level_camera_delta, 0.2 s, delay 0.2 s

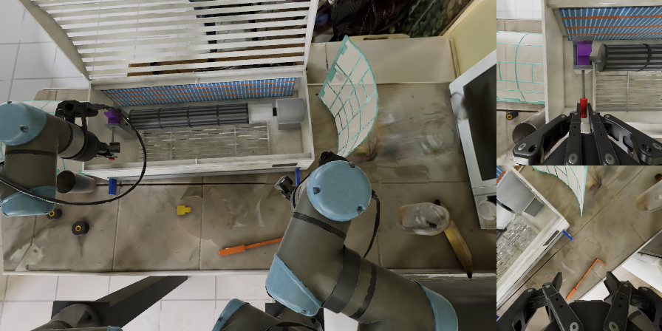R 93 658 43, 0 100 0, 74 0 -67, 87. L -417 729 194, 0 100 10, 100 0 5, 15. Camera 852, -5 98 21, 100 5 0

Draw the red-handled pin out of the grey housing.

R500500500500500500501 L500475491487500500485
